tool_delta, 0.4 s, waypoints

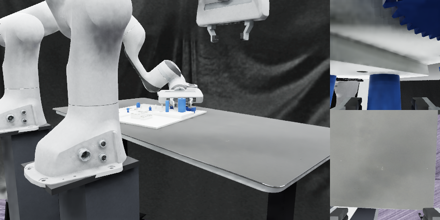R 172 -64 750, 0 100 0, 70 0 -71, 78. L 74 182 1161, 7 34 -94, 100 0 7, 50. Camera 235, 0 18 98, 100 0 0

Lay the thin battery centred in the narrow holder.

R500500500 L435458476500500500502
